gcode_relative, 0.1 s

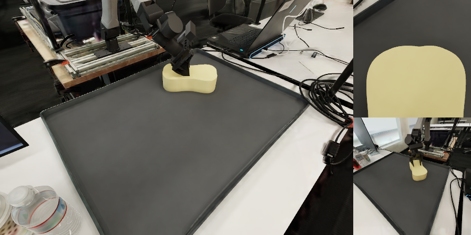R 459 107 65, 50 56 -67, 72 -70 -5, 59. Camera 925 -359 465, -52 46 -72, 66 75 0

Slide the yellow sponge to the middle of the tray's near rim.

G91 G1 X-9.8 Y-18.0 Z0.1 A-0.1 B0.0 C-3.0 S53.7
